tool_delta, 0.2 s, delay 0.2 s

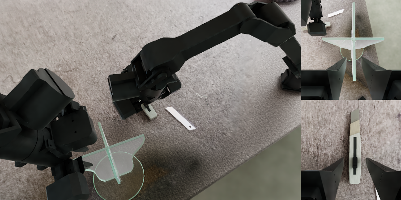R -17 638 389, -15 95 27, 84 -2 54, 46. L -125 468 160, 40 91 15, 36 0 -93, 30. Camera 664, 0 85 52, 100 0 0

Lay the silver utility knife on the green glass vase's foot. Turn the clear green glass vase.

R497500508500500500501 L500500506500500500501
